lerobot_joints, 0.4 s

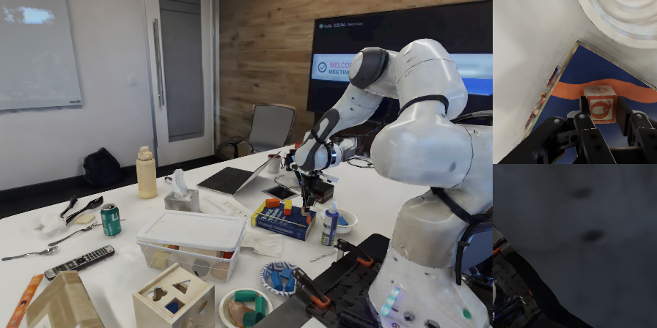R joints -50 54 14 -101 -24 151 -72, 507 -362 77, -1 1 -100, -78 62 1, 30. Camera -93 563 667, 69 -64 -35, -67 -74 4
{"j1.pos": -50.4, "j2.pos": 53.6, "j3.pos": 14.0, "j4.pos": -101.4, "j5.pos": -24.5, "j6.pos": 151.4, "j7.pos": -72.4, "grip.pos": 34}

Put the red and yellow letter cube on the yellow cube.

{"j1.pos": -50.8, "j2.pos": 52.1, "j3.pos": 14.6, "j4.pos": -101.5, "j5.pos": -24.5, "j6.pos": 150.6, "j7.pos": -72.5, "grip.pos": 0}
